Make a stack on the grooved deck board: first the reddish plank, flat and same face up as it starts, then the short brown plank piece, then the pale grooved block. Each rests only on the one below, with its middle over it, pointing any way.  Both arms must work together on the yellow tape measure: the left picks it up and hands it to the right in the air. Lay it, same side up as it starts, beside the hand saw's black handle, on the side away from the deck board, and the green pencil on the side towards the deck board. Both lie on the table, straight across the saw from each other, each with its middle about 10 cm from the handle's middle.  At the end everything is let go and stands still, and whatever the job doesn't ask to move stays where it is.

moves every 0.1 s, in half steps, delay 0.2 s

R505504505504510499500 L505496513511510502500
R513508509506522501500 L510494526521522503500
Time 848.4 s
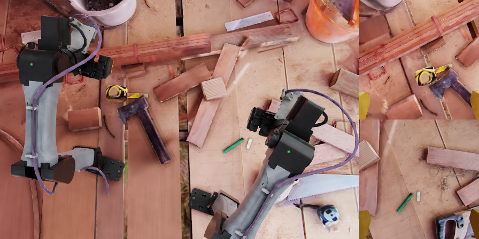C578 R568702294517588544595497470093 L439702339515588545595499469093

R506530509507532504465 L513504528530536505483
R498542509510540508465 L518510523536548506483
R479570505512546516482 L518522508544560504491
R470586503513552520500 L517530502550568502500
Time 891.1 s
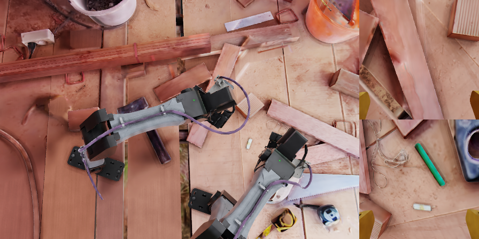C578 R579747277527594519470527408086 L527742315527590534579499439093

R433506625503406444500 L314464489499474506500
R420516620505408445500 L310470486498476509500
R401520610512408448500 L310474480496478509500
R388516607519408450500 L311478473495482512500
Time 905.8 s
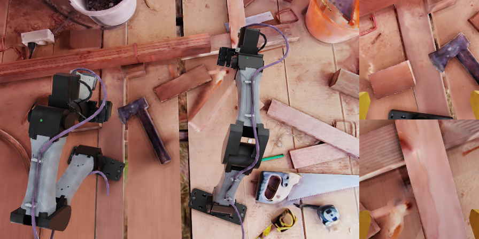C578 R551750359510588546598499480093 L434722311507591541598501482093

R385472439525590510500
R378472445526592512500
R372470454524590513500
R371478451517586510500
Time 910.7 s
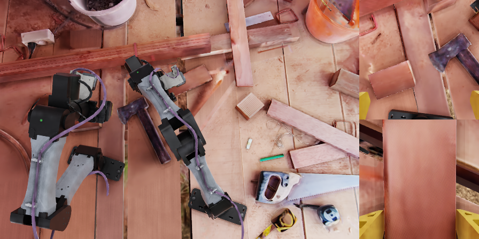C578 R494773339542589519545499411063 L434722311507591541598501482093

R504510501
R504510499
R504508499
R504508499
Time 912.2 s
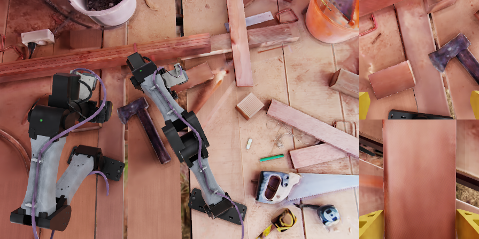C578 R495766341539589524542506409063 L434722311507591541598501482093

R523334501533470502490
R537348501529458499490
R575370503523446492490
R600386507518438488490
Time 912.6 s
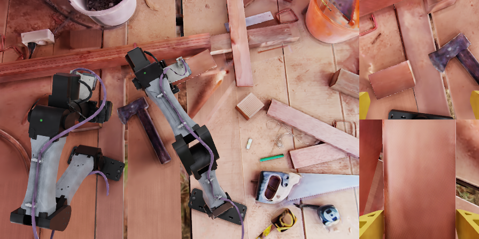C578 R497746342533586539547521414063 L434722311507591541598501482093

R612402523514426482490
R610410540515416478490
R599422563518406471490
R589426580523398468490
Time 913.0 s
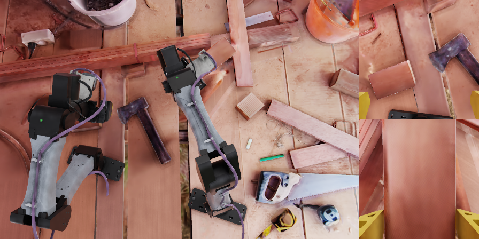C578 R517737342529584545566517427063 L434722311507591541598501482093

R572428596528394469490
R560428607531392468490
R555442610530398470490
R553458617528406473490
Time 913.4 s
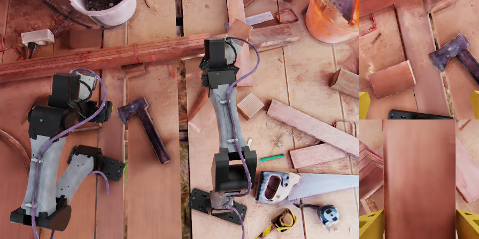C578 R539736351520582554589507456063 L434722311507591541598501482093

R552470613524422478490
R548472606520436481490
R527480588513450487490
R510492568502462493490
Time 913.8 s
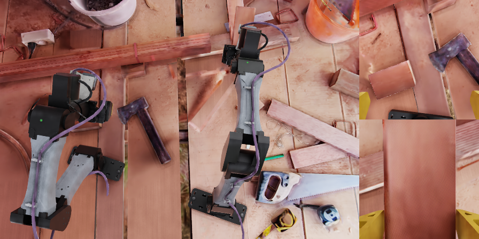C578 R555742365509581557599497488063 L434722311507591541598501482093

R487502540493470498490
R475506524490478502490
R468494512493482504490
R468480512499484504490
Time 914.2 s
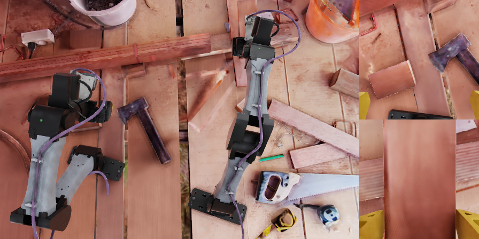C578 R562750374506584554600493500063 L434722311507591541598501482093

R468462514505486505490
R469452516511486504490
R469448518513486503490
R469448518515486503490
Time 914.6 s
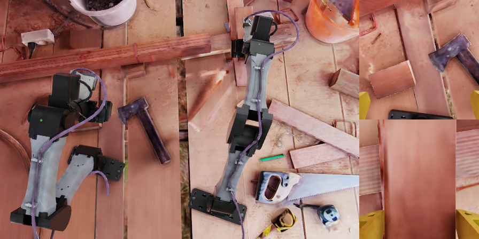C578 R562755374504588547600494502063 L434722311507591541598501482093

R470446520515486503490
R470446520515488503490
R476448518515490503490
R482456512513492501490
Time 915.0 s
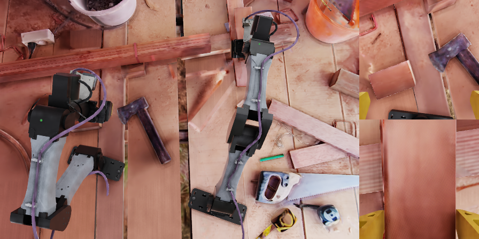C578 R562755374503588547600495503063 L434722311507591541598501482093

R485464508510494500490
R490466509510496500490
R491466506510498498490
R494468508508500498490
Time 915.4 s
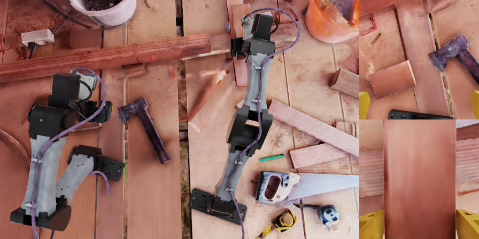C578 R561753375500587549600496506063 L434722311507591541598501482093

R497474505508500498490
R501488504
R505500503
R504510501
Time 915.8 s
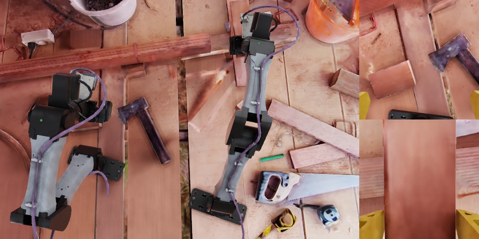C578 R559748375500585552600495507063 L434722311507591541598501482093

R503514497
R503514497
R503516495
R503514495
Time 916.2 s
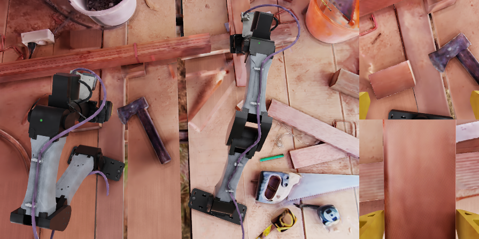C578 R559747376500584554600495507063 L434722311507591541598501482093

R503514495
R503508497
R504506499
R504506499
R504506499
R503510497
R503514497496500499490
R502526493492500500490
R502536493490500500490
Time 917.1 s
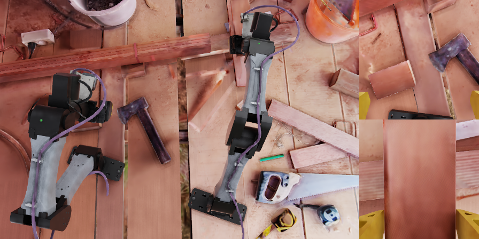C578 R559748376500585553600495507063 L434722311507591541598501482093

R504552489486500501490
R503568487484500502490
R501580485480500503490
R501590485478500503490
R501584487480500503490
R501574487482500502490
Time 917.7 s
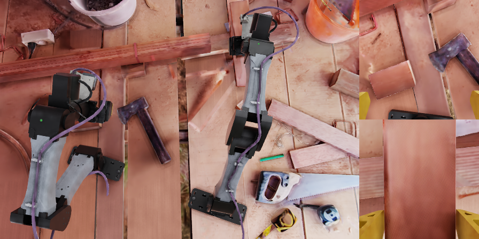C578 R559751375500586551600496507063 L434722311507591541598501482093

R499558488486500501490
R500550490488500501490
R502550489488500501532
R502546491488500501532
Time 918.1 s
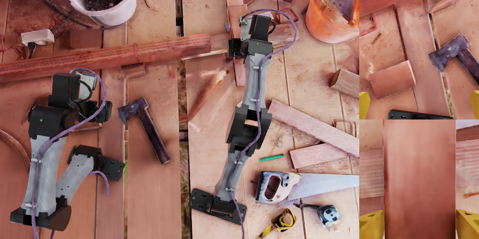C578 R559755375499587549600497507063 L434722311507591541598501482093

R502546491488500501527
R500546492488500501500
R502542491490500500500
R500532492492500500500
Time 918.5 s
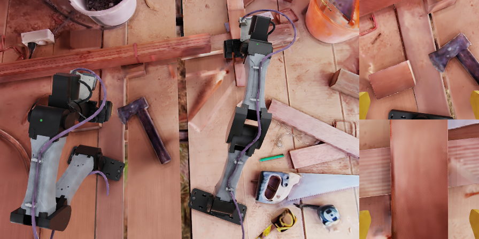C578 R559756375499588548600497508093 L434722311507591541598501482093

R503476495503500497500
R501426498513500495500
R504402499519502495500
R506378499526504496500
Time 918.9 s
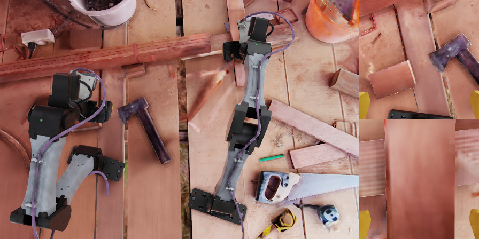C578 R559760374499589545600497508093 L434722311507591541598501482093

R509366496532510495500
R511364493536516496500
R514382482537524499500
R517400477537530501500
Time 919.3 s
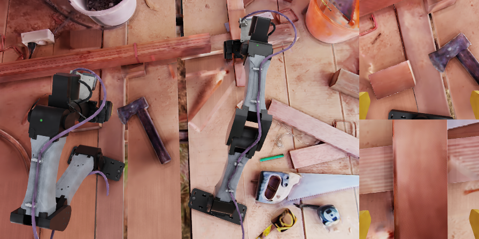C578 R559752373500587550600496507093 L434722311507591541598501482093

R520424462536538504500
R525438457536544504500
R526446446536550504500
R530446444538552505500
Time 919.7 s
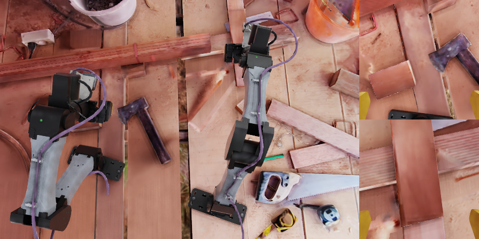C578 R559748366505582556600497494093 L434722311507591541598501482093

R532444437542558502500
R533444430546562501500
R534448418547566497500
R534452410547568497500
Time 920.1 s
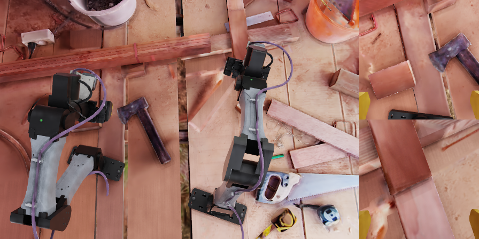C578 R561751352517579558596500471093 L434722311507591541598501482093

R524460402544566496500
R511468399542560494500
R499472410537548493500
R498476422532540495500
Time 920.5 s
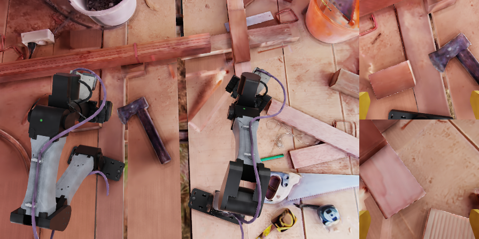C578 R565754333536573558583503444093 L434722311507591541598501482093

R499472451528528495500
R497472470524520498500
R499470488522514497500
R501466498520510497500
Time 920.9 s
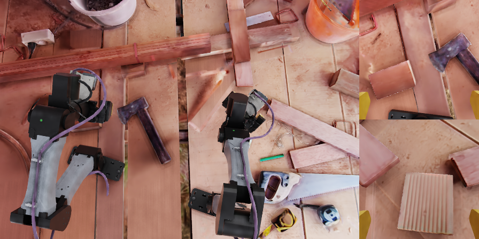C578 R563757319546569556574505433093 L434722311507591541598501482093

R503466503518506498500
R503464503516506498500
R503466503516506498500
R503466503516504496500
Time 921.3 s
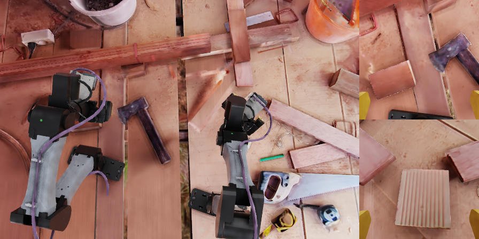C578 R563757318548568556572507431093 L434722311507591541598501482093

R500472502512504497500
R500484502508502498500
R500496500
hold
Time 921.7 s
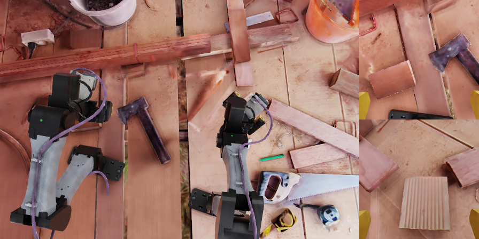C578 R564753318549564559571510430093 L434722311507591541598501482093

hold
hold
hold
R501504504498500500500
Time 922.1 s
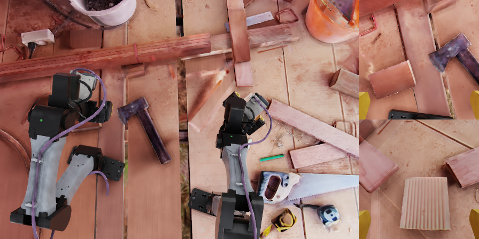C578 R564753318550563559570511430093 L434722311507591541598501482093

R503512505494502501500
R510528508490504502500
R515544513484504502500
R523562519478506503500
R529564528476508504500
R530552532482508502500
R529546528484508502500
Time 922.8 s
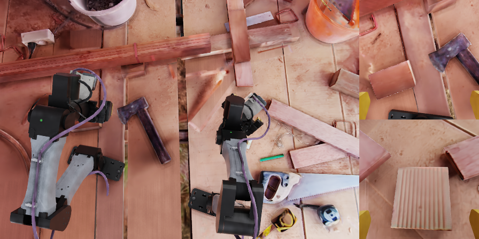C578 R564759318549568554570506429093 L434722311507591541598501482093

R523534519488506501500
R521524518490506500500
R520512514494504501500
R517508510
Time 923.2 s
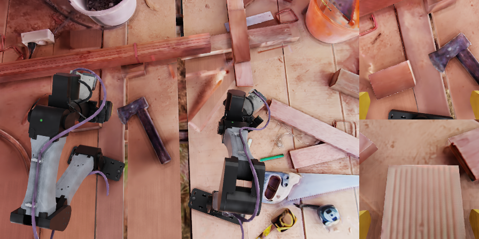C578 R566768321550574546568499427093 L434722311507591541598501482093

R516508506
R512508507
R512508507
R512508507
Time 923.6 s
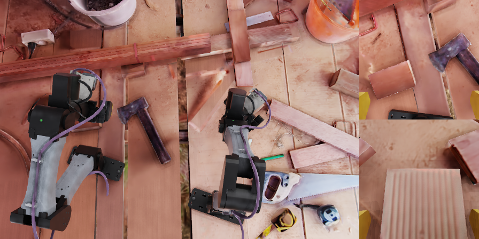C578 R567768322550574545568499426093 L434722311507591541598501482093

R509508504496502501460
R504508499496500501460
R499506496496500501460
R497506497496500501460
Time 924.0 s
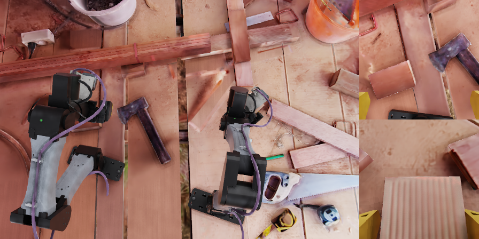C578 R569768323551574544566499425071 L434722311507591541598501482093

R497506497496500501460
R499506496496500501460
R497506497
R497506497
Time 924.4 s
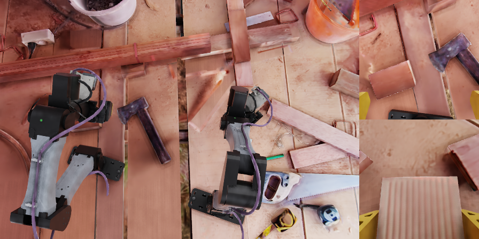C578 R569768324551574544566499425068 L434722311507591541598501482093

R499506494
R499506494
R499506494
R499506494
